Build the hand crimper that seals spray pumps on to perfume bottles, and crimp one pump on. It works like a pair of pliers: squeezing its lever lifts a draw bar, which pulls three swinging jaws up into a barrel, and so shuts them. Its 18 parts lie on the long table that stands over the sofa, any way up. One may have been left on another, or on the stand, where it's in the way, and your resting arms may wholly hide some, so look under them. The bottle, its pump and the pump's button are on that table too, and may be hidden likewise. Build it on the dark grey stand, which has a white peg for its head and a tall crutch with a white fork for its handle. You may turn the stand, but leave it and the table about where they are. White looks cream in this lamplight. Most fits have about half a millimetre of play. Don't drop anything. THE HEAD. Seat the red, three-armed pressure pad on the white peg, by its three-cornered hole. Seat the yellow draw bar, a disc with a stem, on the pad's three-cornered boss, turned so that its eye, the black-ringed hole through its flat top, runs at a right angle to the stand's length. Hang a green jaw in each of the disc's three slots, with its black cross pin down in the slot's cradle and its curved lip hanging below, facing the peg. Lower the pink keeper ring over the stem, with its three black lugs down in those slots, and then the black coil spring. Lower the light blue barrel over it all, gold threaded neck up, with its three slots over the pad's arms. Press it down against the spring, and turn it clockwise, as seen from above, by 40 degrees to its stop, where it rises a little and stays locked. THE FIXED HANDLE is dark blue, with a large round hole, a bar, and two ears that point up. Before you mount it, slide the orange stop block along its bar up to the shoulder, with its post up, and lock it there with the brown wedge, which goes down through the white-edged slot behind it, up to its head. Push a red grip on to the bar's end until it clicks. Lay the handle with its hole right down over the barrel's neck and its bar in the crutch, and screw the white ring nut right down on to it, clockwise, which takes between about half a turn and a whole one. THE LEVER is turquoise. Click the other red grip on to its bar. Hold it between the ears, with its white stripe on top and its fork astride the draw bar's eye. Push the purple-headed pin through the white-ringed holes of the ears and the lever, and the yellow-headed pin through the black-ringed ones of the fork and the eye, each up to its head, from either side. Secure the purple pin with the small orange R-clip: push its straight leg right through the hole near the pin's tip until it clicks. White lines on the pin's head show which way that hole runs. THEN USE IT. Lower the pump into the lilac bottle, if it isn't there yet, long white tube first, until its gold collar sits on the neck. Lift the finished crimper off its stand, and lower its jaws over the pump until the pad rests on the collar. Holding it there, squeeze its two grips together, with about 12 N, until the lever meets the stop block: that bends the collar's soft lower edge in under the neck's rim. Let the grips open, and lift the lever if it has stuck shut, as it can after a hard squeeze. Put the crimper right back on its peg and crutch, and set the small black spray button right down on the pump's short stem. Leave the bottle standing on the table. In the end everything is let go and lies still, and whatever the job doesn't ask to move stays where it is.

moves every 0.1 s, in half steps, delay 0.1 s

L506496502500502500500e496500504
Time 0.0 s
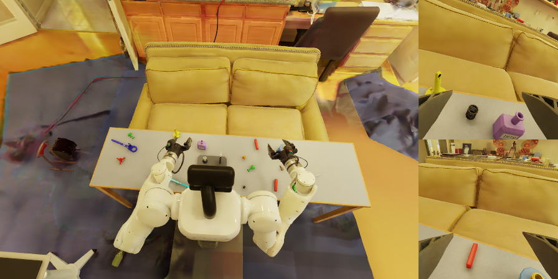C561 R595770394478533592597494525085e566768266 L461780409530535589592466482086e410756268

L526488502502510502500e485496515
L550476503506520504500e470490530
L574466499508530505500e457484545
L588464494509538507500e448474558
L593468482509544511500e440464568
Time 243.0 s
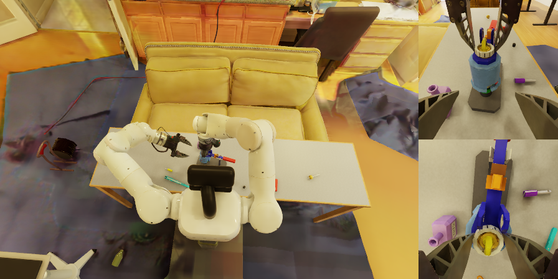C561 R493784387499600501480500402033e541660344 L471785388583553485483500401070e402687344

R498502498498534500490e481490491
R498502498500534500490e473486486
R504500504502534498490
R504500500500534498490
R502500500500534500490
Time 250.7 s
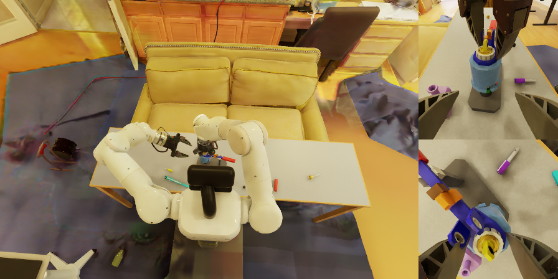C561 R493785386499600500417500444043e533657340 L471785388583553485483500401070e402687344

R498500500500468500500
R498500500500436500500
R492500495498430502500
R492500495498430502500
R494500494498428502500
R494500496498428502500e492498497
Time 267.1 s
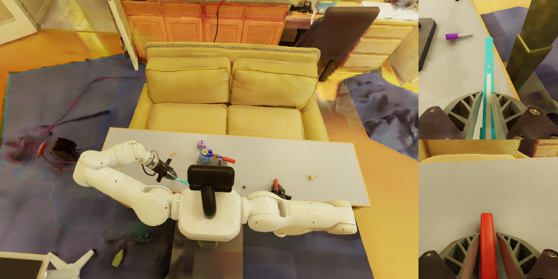C561 R601819348518550585598500479015e619708281 L449803352564572473461500408012e387687324

R498500502500500500485
R500500500500500500485
R500500500500500500485
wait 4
R492472503498494498490 L520490505506478504490
R486442505494490494490 L539478511510454505490
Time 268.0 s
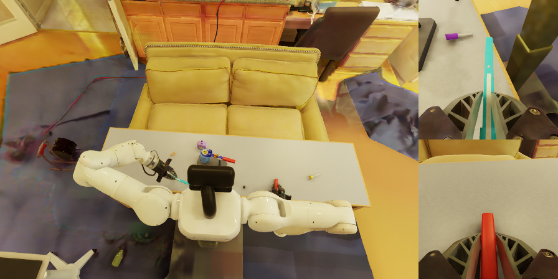C561 R601817348517551585598500481015e619703282 L450803353563575480468501405012e386685321

R463436518483470485490 L565462508508446501490
R438444530474452476490 L567460508504442502490
R433442541476446474490e477390546 L570456503490444497490
R431442541478444475490e467390550 L578454501475448488490
R426446537480440477490 L581452511469456480490
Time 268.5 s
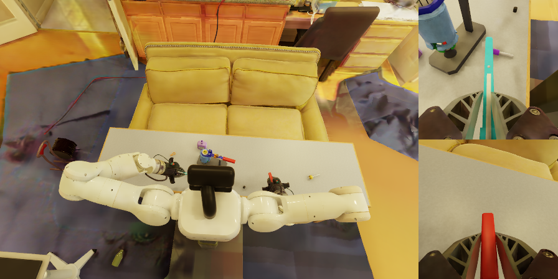C561 R589804354499565576597481518015e616681288 L465794357566574510517498401012e384679308

R428444539482438477490 L579452513464462474490
R433444541487436479490 L573454517462472468490
R431442541491436483490 L569456513458480465490e470626472
R434444538493434484490 L549468519464492466490e480708437
R464464526499462492490 L527478518480498473490
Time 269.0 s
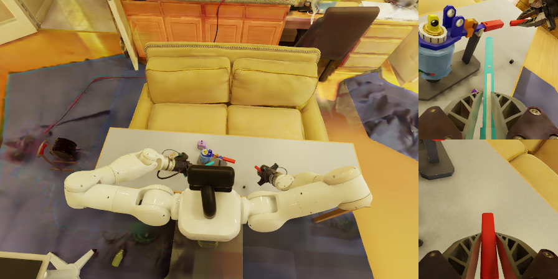C561 R570791361472578556565473571015e604658296 L485783358581558503535455418012e380697305

R470464530501462492490 L526476528476498470490
R446456530497442492490 L531476516467510460490e547650515
R439444544503432492490 L533476518465514452490
R439446542506432496490 L523484520465514456490
R439446542508434497490 L523488518467514460490
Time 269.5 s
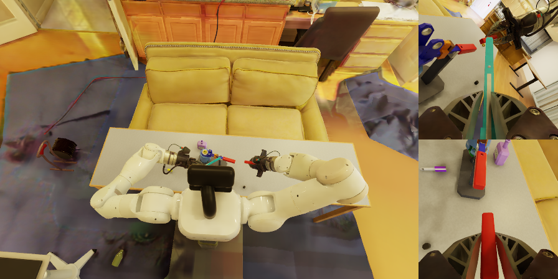C561 R556780368452580536521471593015e598652299 L494775360596524484507426433012e388736303

R441446544510434501490 L511500513483506479490
R439446542512434505490 L499508510
R439448542515436509490 L496502504
R437448542515436513490 Le492486507
R440462532513448511490 Le491486509
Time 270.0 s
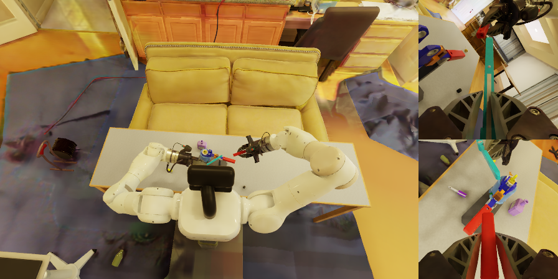C561 R539765377434575508465461585015e597656311 L496774362597508478493419442012e395744309

R441476522511460509490e505538546 L498506500
R446498498506478506490e517536521
R449510489502494504490
R469508486
R489504493e506506500
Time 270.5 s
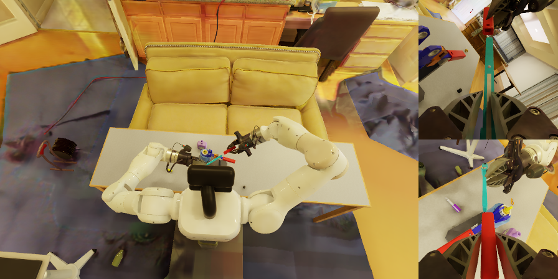C561 R526762378429571496449453572015e598662319 L496774362597508478494419442012e394743310

Re508506495
hold
hold
hold
R502502494502502498490
R501504490504504498490
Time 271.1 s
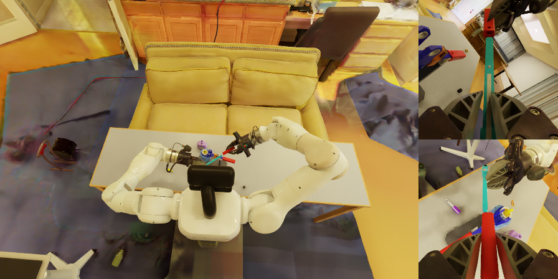C561 R525763377430571496449454572015e598663319 L496774362597509478494419442012e394743310

R500498494
hold
hold
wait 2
R494500500
R488502499
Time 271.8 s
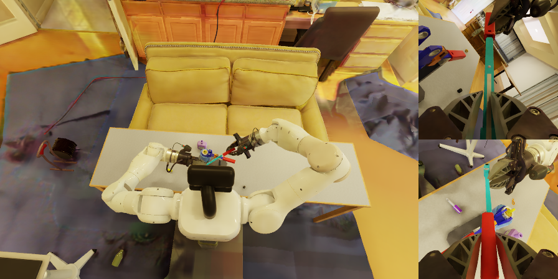C561 R525763377430571498450453572015e599663317 L496774362597509478494419442012e394743310

R488502497
R490504495
R490506495
R490506495
R487504493e506508500
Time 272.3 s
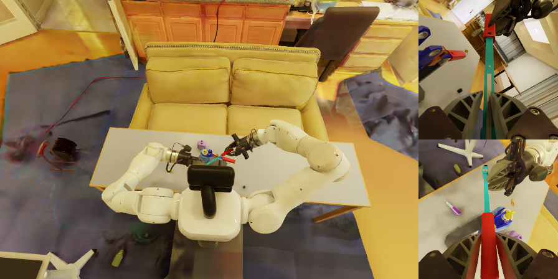C561 R523764376430571498450453572015e599663318 L496774362597509478494419442012e394743310

R487504493e508508499
R487504493
R488504495
R488504495
R490504495
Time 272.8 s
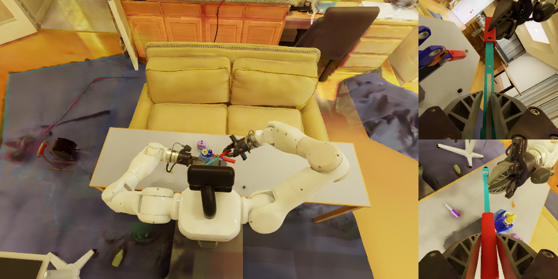C561 R520765375430571498450453572015e600664318 L496774362597509478494419442012e394742310

R487504493
R487506493
R488504495
R488504495
R487506493
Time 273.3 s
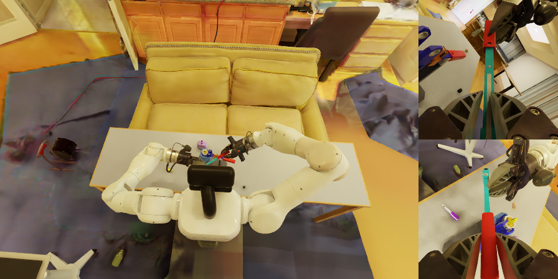C561 R518766373430571498450453572015e599664319 L496774362597508478494419442012e394742310

R490504495
R487504493
R483504491
R483504489 L502496498
R500500500500500500490 L504494498
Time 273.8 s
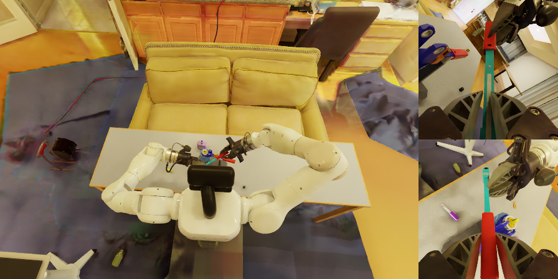C561 R516767373431572499450453572015e599664319 L495775362597510478495419442012e394742310

R500500500 L506492498
L506492498
L504492498
R496502496 L504492498
R492504495 L504492498
R492504497 L504492498
R494502494 L504492498
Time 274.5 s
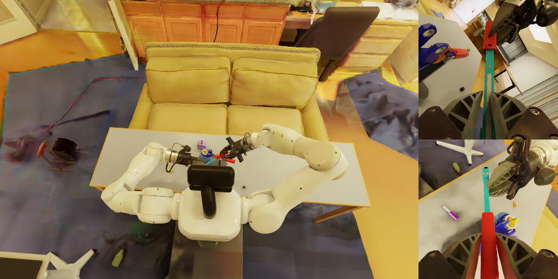C561 R516768374431572499450453572015e599664319 L495776362597510478495419442012e394742310

R494500494 L506490498
R494500494 L506490498
R494500494 L506490498
R494500494 L506490498
R494500494 L506490498
R494500494 L506490498
R494500494498498502490 L506490498
R492500495 L506490498
R494500494 L506490498
R494500494 L504490498
R494500494 L504490498
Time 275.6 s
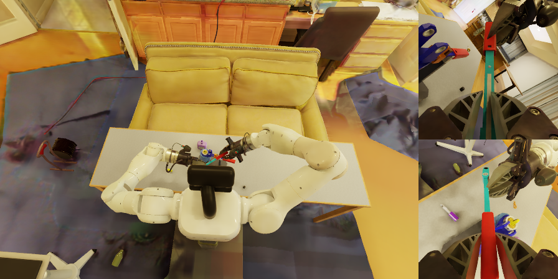C561 R516768373431572499450453572015e599664320 L496775362597510478495419442012e394742310

R496500496 L504492498
L502494498
L502496498
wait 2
R496502496
R492502495
R494500496
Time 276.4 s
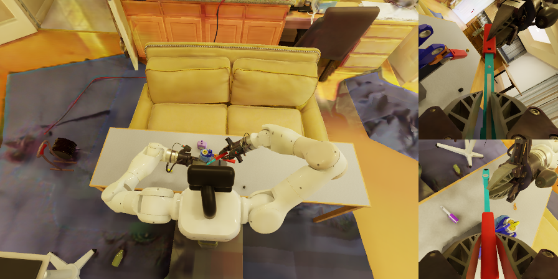C561 R515768373430572498450453572015e599664320 L496775362597509478495419442012e394742310

R496500496
hold
hold
R496500498500498498490
R492500497
R494502498
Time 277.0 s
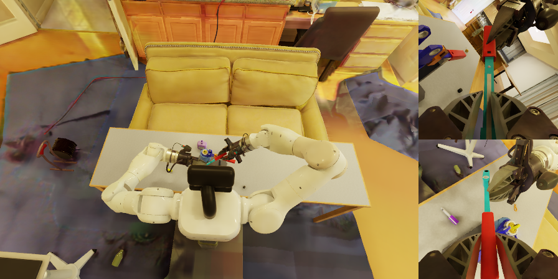C561 R514768372430572498449453572015e598664320 L496774362597508478494419442012e394742310

L498504500
L498504502
L498504502
L498504500
L498504500
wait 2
R496502498
R492504497
R490504495
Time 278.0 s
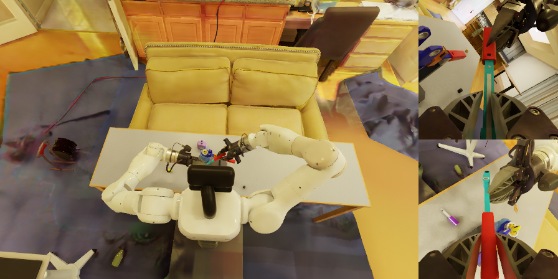C561 R513768371431572498449453572015e597663321 L496774362597509478494419441012e394742310

R487504493
R487504493
R487504493
R487504493
R487504493
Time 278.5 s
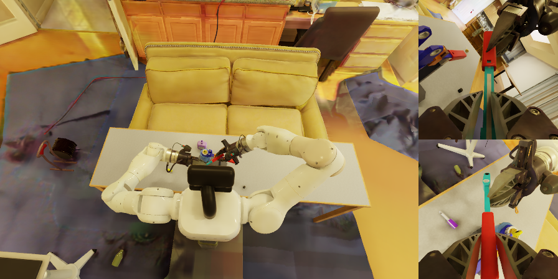C561 R510769370431572498449453572015e597664322 L496774362597509478494419441012e394742310

R485504493
R489500493 L502496500
R494498494 L502496500
R496498496
R496498496
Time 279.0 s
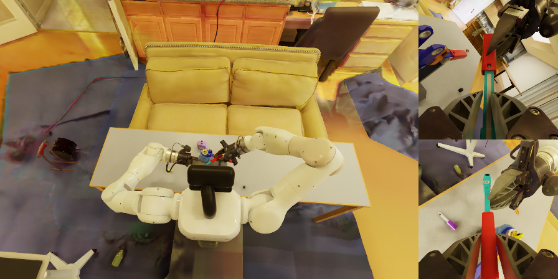C561 R509770370431572498449453572015e596664323 L496775362597509478494419442012e394742310

R496498496
R496498496
R496498496
R496498496
R496498496 L502498500500500500516
R496498496 L502498500500500500516
R498498496 L500500500500500500512
L494508502
L496508502
L498506502
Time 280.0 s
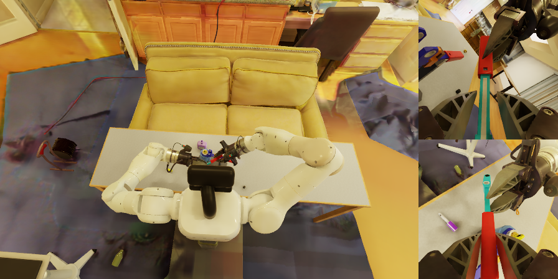C561 R508770369431572497449454572015e596664323 L496773362597508477493419442026e394742310

L498504502
hold
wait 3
L466498508
L433494516
L420496529513498507519
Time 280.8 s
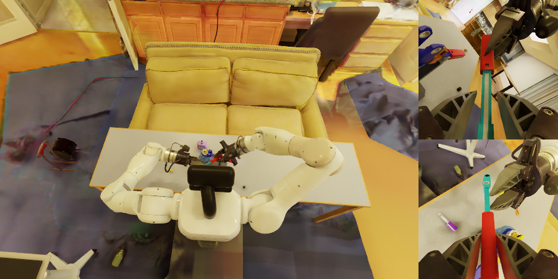C561 R508770369431572497449453572015e597664322 L492774362597508477493419442026e392740310

L422494533523496511519
R512496505520508505490 L439492540541494517509
R525490510541518511490 L455496543556494526500e461428487
R530486502547522515490 L464492536558500528500e465424486
R530486502551524517490 L466492532556504530500
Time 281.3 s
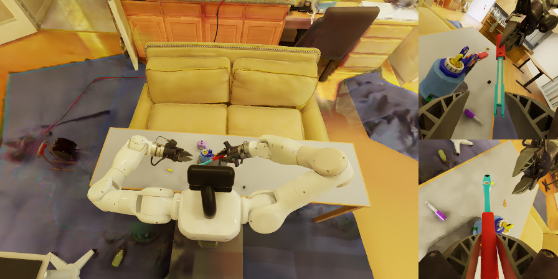C561 R513768372428565523459433562015e606669310 L473774374593534490510448415045e384726308

R530486502553524517490 L466492534556508532500
R532486502551524517490 L464492534554510534500
R534486504549526517490 L468492534550512533500
R538490503549526515490 L472492532546514533500
R536498500547524515490 L489492517525510518500
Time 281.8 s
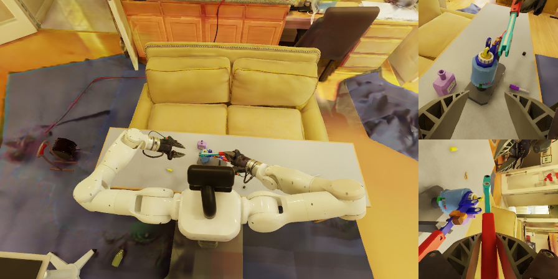C561 R522762376431530565481405525015e617686290 L462774383577563507511497401045e380712305

R536506502545524513490 L502492502506504504500
R524534500524516506490 L504498498
R512554499506506504490 L504498498
R508536501 L504498498
R506514504 L502498498
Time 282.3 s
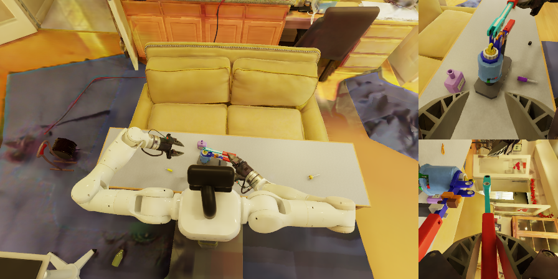C561 R526767376437511577490401506015e620706284 L463773384576564507509500400045e380710304

hold
hold
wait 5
R502506500
R500508500
R500510500500500498490
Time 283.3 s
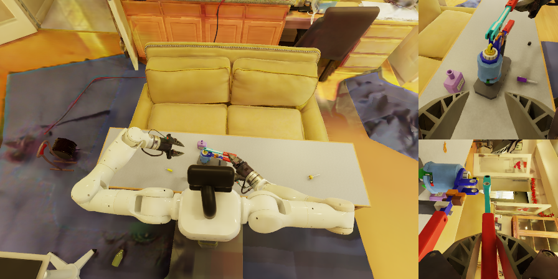C561 R527769376437511577490401505015e619708283 L463773384576564507509500400045e380710304

R500510500502498498490
R500506500
hold
hold
hold
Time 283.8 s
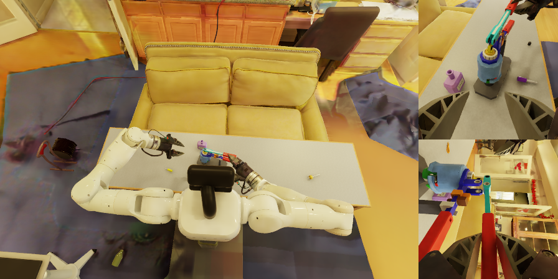C561 R526771376437511577489401505015e619710282 L463773384576564507509500400045e380710304

R500502502
R500506502
R502508502
R502510502
R500510500
R500510500
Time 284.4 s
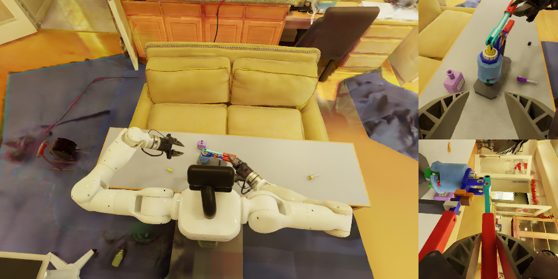C561 R527772376437511577489401505015e619712281 L463773384576564507509500400045e380710304

R500510500
R502510500
R502512500
R502514500
R502512500
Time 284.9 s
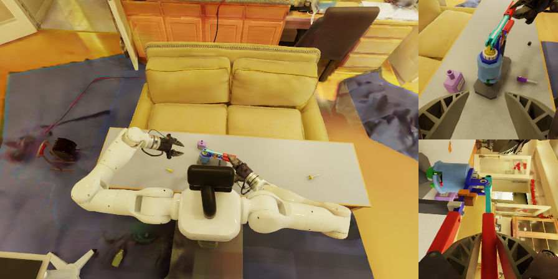C561 R526774377437510577489401504015e618715280 L463773384576564507509500400045e380710304

R500500500500500500490
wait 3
R500504500
R500506500
R502508500498500496490
R502508500
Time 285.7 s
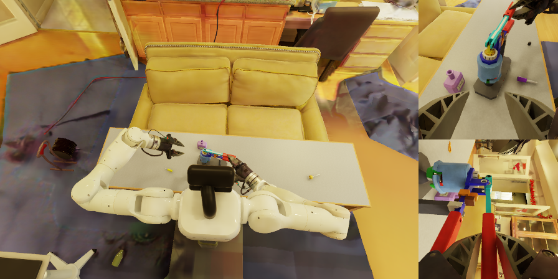C561 R526774377437509577489401503015e618716279 L463773384576564507509500400045e380710304

R502508498
R502508498
R502508498
R502510498
R502508498
R502508498
R502508498
hold
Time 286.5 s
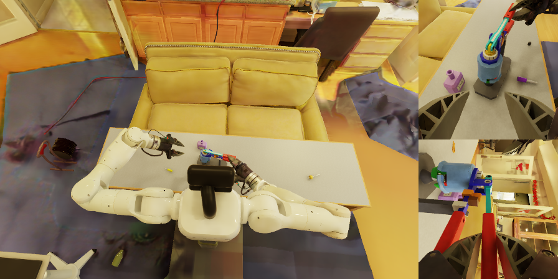C561 R527776377437512577487401505015e618715280 L463773384576564507509500400045e380711305

R498494502
R498494502
R498496502
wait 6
L504496496505524508496
L505494492509548517500
L508482501513556519500
L508482501515558521500
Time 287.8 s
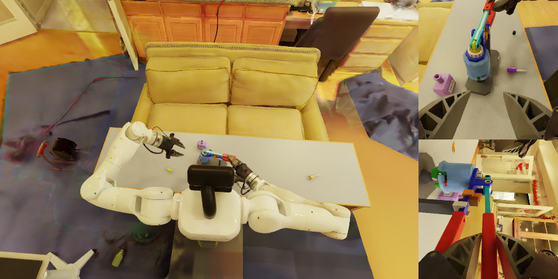C561 R526776377437511577488401505015e618715279 L463773381570571492484504401042e383718312

L508484499515560521500e526442592
L504488498514562523500e522388591
L497494492512568529500e534364590
L493496490514574533500e552350591
L485494491516580537500e568346584
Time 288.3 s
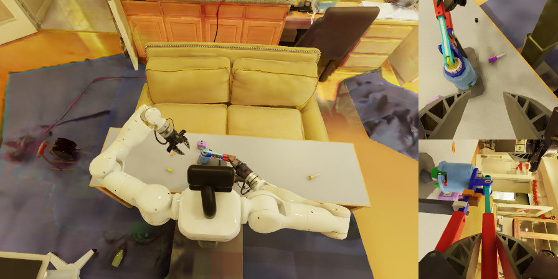C561 R526775377437511577488401505015e618715279 L467770379548582471438509422041e392708333

L480492495519580539500e579352571
L482490497520574537500e582376553
L488494497516564529500
L511516481518562523500
L530532472523562520500
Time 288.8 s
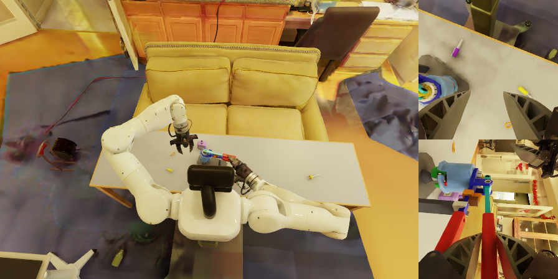C561 R526775377437511577488401505015e618715279 L466768378502595469403495477041e409681347

L559564450524546506500e537472512
L576590439526528494500e527486510
L566604431524518492500
L571606427519514489500
L570598435515510489500
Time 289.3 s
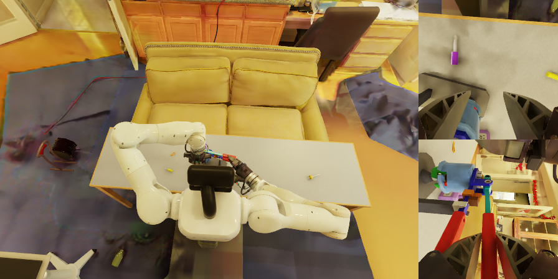C561 R526775377437511577488401505015e618715279 L485791366496600497400496506041e419680353

L569592445511508491500
L562578466506504496500
L559568478e562558532
L534536498e533540516
L512510499
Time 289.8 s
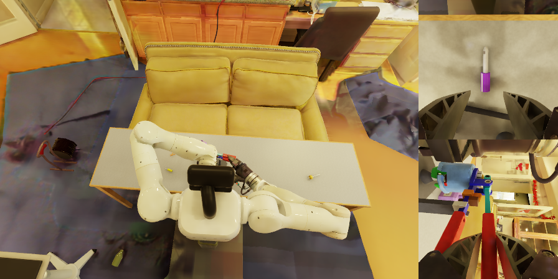C561 R526775377437511577488401505015e618715279 L499808358500600503401500510041e431690360

hold
hold
hold
L500520500500500500489
L500532500500500500489
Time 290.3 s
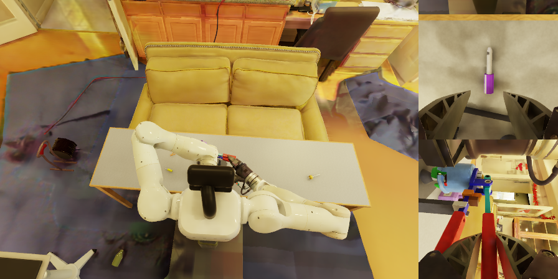C561 R526775377437511577488401505015e618715279 L500809358500600503400500510039e432692361

L498534498498500500494
L500526500
L498522500
L500518498
L500516498
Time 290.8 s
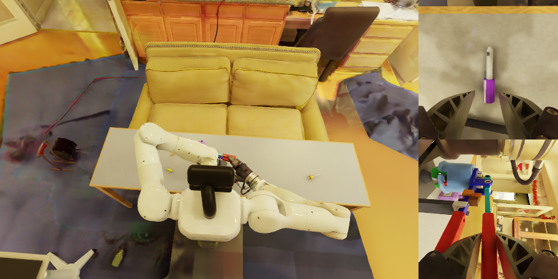C561 R526775377437511577488401505015e618715279 L499816358500600502400500510031e433696362

L500516500
L500516500
L500516500
L500510500
L500504500
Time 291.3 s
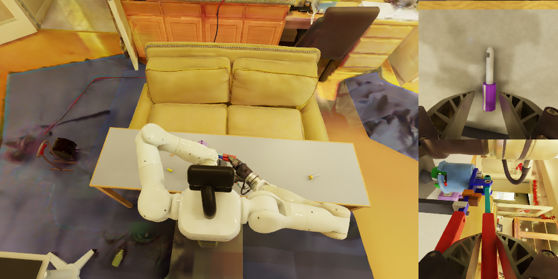C561 R526775377437511577488401505015e618715279 L499820358500600502400500510031e434698362

L500502500500500500470
L500502500500500500470
L500500500500500500485
L500500500500500500487
L500500500500500500487
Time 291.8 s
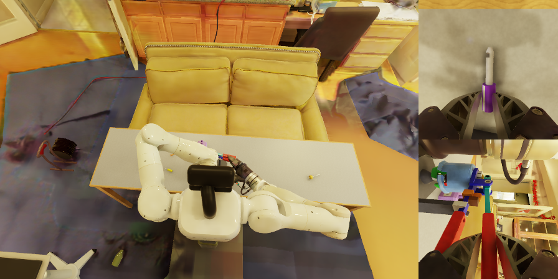C561 R526775377437511577488401505015e618715279 L499820358500600502400500510014e433696361

L500500500500500500487
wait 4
R500498500 L498468500
R500496500 L498436500
L492400507
L482380507
L483368521
L488366531502506498490
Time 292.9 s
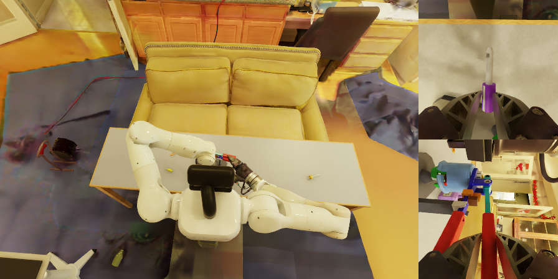C561 R527775377437512577488401505015e618715280 L496799359500600501400499509014e427687358

L495370550502508498490e464454470
L500376562500508500490e482458475
L514390585500508498490
L521404603500510498490
L534446618496512500490
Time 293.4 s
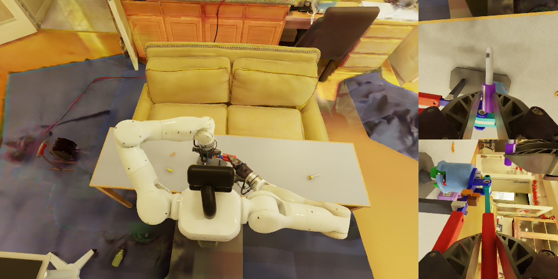C561 R526775377437511577488401505015e618715280 L496767375499600498402500519014e426676354

L547482631496514500490e594496530
L546510623494512500490e604512531
L538520620496510502490
L521550571
L506572526
